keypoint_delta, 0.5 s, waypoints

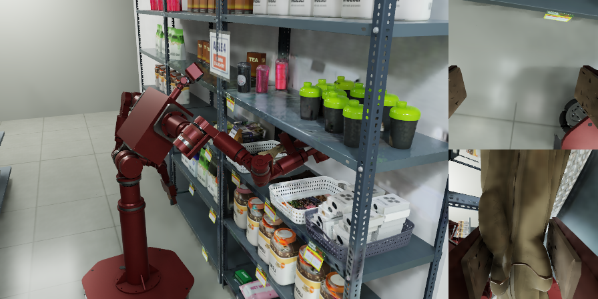R 271 644 1786, -38 43 82, 47 85 -23, 32. L -347 1230 2389, 20 97 11, 50 0 -87, 74. Base. Head -30 56. Camera 814, 0 34 94, 100 0 0

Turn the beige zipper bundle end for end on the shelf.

R499506504528544491484490495 L500500500500500499500500500 B500500500 E500501
